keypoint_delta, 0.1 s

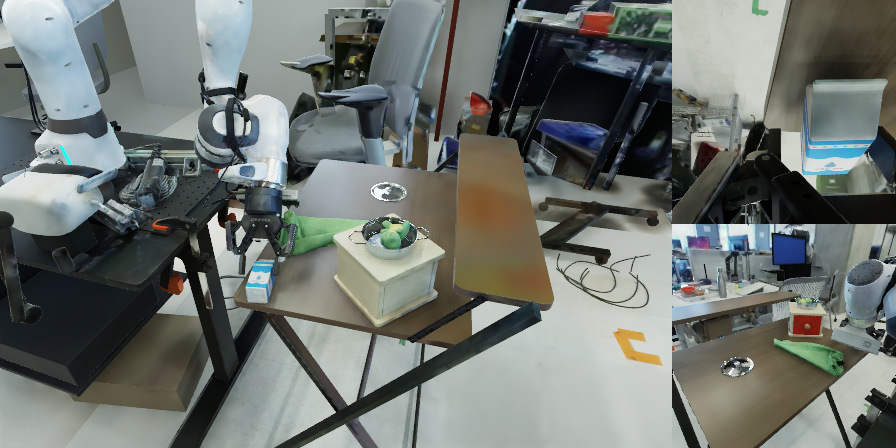R -152 540 607, -5 76 -65, 100 0 -7, 64. Camera 574, 0 58 82, 100 0 0

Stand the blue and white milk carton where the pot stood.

R505505498495503503504503502
